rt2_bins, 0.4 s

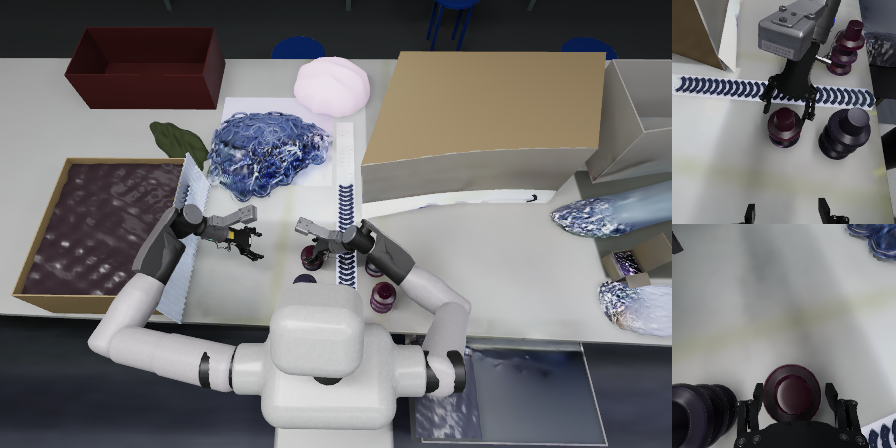R 425 81 95, 20 57 -80, 94 -33 0, 68. L 406 243 173, 9 -60 -80, -99 -15 0, 70. Camera -112 -23 1326, 46 2 -89, 2 -100 -1

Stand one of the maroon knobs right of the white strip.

0 128 129 121 128 127 128 157 128 128 128 128 128 128 0
